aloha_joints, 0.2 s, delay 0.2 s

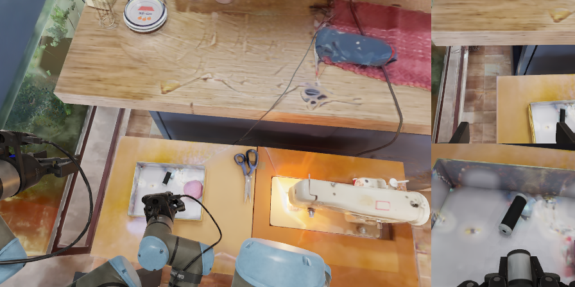R joints -9 -110 -135 -8 57 63, 352 111 29, 59 14 -79, 22 -98 0, 25. L joints -53 -50 -125 -70 72 34, 384 320 350, 54 -2 -84, -3 -100 0, 87. Camera 220 -114 985, 34 8 -94, 10 -99 -4
[-0.920, -0.864, -2.180, -1.220, 1.252, 0.599, 1.00, -0.159, -1.928, -2.363, -0.137, 0.998, 1.097, 0.28]

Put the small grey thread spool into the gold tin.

[-0.920, -0.864, -2.180, -1.220, 1.252, 0.599, 1.00, -0.159, -1.930, -2.363, -0.136, 0.998, 1.098, 0.46]
